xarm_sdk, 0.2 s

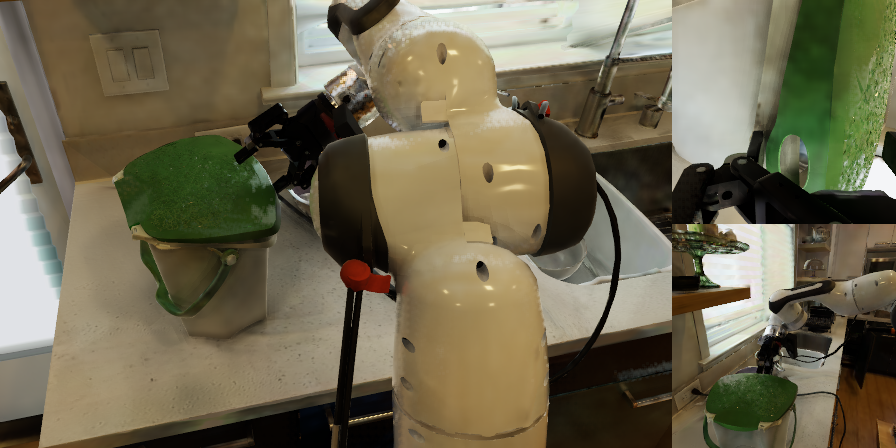R 599 133 224, -20 83 -53, -13 51 85, 81. Camera -165 145 770, 75 -14 -64, -17 -98 1
arm.set_servo_cartesian([599.5, 132.8, 224.5, 122.0, 0.5, -166.4])
arm.set_gripper_position(828)

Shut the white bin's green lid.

arm.set_servo_cartesian([606.6, 133.2, 212.5, 118.6, 1.0, -166.0])
arm.set_gripper_position(830)
